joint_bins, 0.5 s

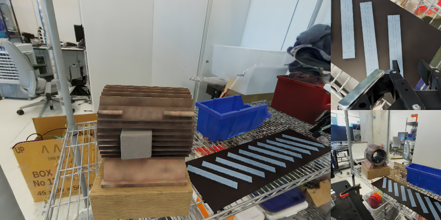R joints -16 60 -24 -79 61 126 64, 644 -340 48, 29 32 -90, 72 -69 -1, 36. Camera 267 423 365, 87 -27 -42, -26 -96 7

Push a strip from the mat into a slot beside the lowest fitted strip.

128 129 127 130 127 128 129 103
